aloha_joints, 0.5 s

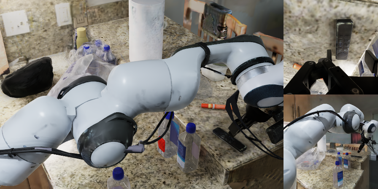R joints -18 47 9 -53 20 95 -108, 750 -61 189, 2 44 -90, -100 -5 -4, 61. Camera 60 -622 886, 43 71 -56, 86 -52 0
[-0.318, 0.823, 0.161, -0.927, 0.342, 1.663, -1.879, 0.69]

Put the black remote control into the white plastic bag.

[-0.323, 0.837, 0.169, -0.909, 0.334, 1.660, -1.870, 0.68]
